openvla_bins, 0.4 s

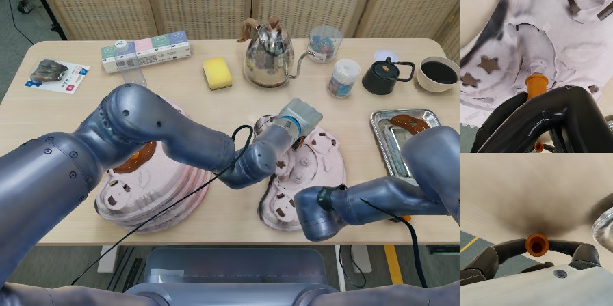R 402 146 710, 34 74 58, 71 -60 36, 17, tips 3 100 108, -10 117 139, -19 80 94, -33 81 77, -49 81 65. L 173 -28 759, 27 64 72, 62 -69 38, 17, tips 12 97 108, 35 114 136, 34 77 90, 45 78 69, 61 79 61. Camera 700, -1 -52 -86

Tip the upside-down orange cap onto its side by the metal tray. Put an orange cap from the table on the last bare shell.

128 128 128 128 128 128 0 128 128 128 128 128 128 128 128 128 128 128 128 128 128 128 127 127 128 129 128 128 0 128 128 128 128 128 128 128 128 128 128 128 128 128 128 128
